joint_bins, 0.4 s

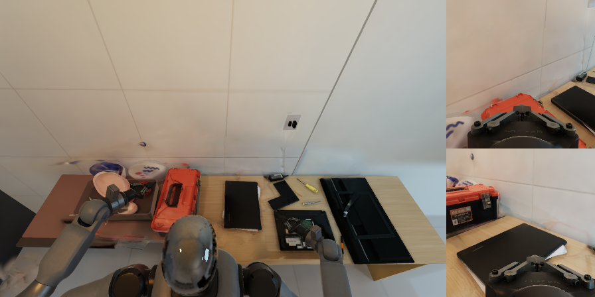R joints -120 39 78 104 50 -1 -51, 358 -413 170, 74 56 -38, 61 -79 0, 0. L joints 128 -17 -108 -127 -80 33 21, 448 254 361, 72 -55 -42, -62 -78 -3, 0. Camera -126 -61 1269, 67 -3 -74, -2 -100 3

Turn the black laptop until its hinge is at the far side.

167 98 71 91 129 163 124 0 136 193 120 120 78 129 70 0
